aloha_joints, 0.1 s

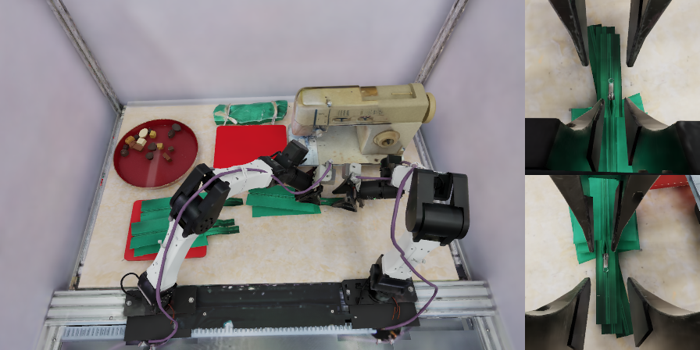R joints -12 97 45 -38 -66 -91, 278 -224 46, 19 89 -41, 98 -20 1, 41. L joints -50 132 96 -14 42 36, 284 -173 39, -20 -81 -56, -98 22 4, 22. Camera -168 6 954, 51 0 -86, -4 -100 -2
[-0.864, 2.299, 1.674, -0.244, 0.741, 0.637, 0.24, -0.214, 1.693, 0.790, -0.656, -1.144, -1.597, 0.46]

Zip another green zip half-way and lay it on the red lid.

[-0.877, 2.309, 1.685, -0.199, 0.721, 0.607, 0.25, -0.197, 1.736, 0.776, -0.605, -1.186, -1.577, 0.48]
